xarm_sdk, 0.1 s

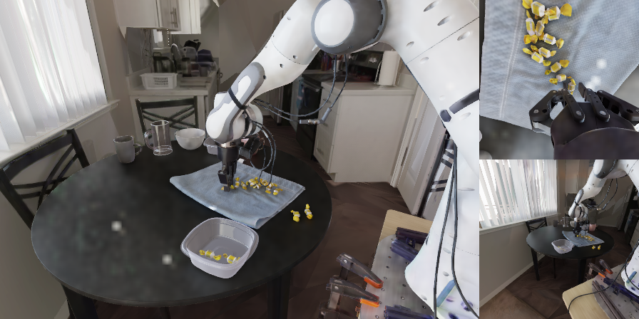R 645 -102 26, 0 0 -100, -28 96 0, 35. Camera 139 568 509, 51 -75 -41, -83 -56 0
arm.set_servo_cartesian([645.0, -102.1, 26.3, 179.8, 0.0, -163.6])
arm.set_gripper_position(338)

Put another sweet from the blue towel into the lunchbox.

arm.set_servo_cartesian([647.3, -103.0, 23.3, 180.2, -0.3, -163.8])
arm.set_gripper_position(0)
